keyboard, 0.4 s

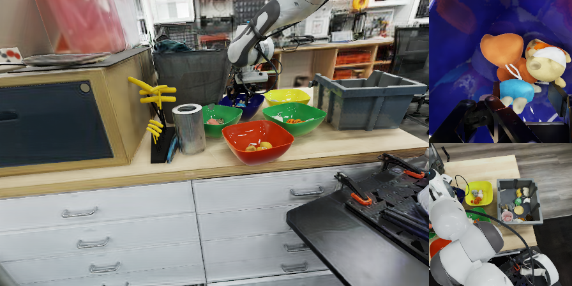R 99 343 1011, -8 98 15, -97 -4 -24, 58. Camera 398, -3 47 88, 100 7 0

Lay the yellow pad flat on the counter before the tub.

> x1
